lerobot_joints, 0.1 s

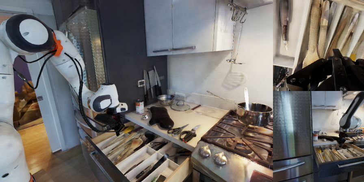R joints 0 10 4 -142 7 160 -7, 508 35 36, 12 5 -99, -5 100 5, 0. Camera 1 -564 506, 75 61 -25, 62 -78 -8
{"j1.pos": 0.2, "j2.pos": 10.3, "j3.pos": 3.6, "j4.pos": -142.1, "j5.pos": 6.9, "j6.pos": 160.5, "j7.pos": -6.6, "grip.pos": 0}

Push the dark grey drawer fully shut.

{"j1.pos": 1.6, "j2.pos": 4.8, "j3.pos": 2.6, "j4.pos": -148.6, "j5.pos": 4.5, "j6.pos": 162.6, "j7.pos": -0.6, "grip.pos": 0}
